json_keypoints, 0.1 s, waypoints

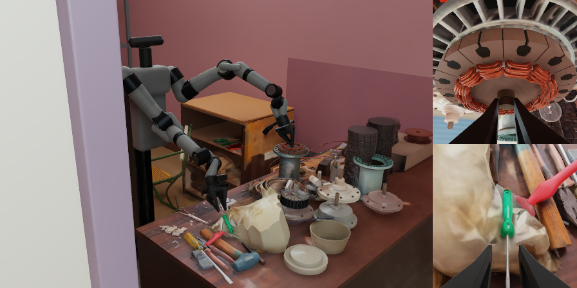R 662 -142 81, 72 -25 -64, -32 -95 1, 26. L 599 362 212, 39 16 -91, -37 93 0, 15. Camera 1700 -1135 871, -69 64 -34, 68 73 0
{"right": {"points": [575.0, -111.9, 158.0, 669.1, -120.0, 80.5, 654.4, -163.6, 80.8]}, "left": {"points": [552.7, 343.4, 320.9, 592.9, 378.2, 211.9, 605.6, 346.0, 211.8]}}

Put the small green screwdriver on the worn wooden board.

{"right": {"points": [574.8, -112.7, 158.1, 664.8, -132.3, 80.5, 658.6, -151.3, 80.7]}, "left": {"points": [552.5, 343.8, 320.7, 589.3, 387.4, 211.7, 608.9, 337.6, 211.6]}}
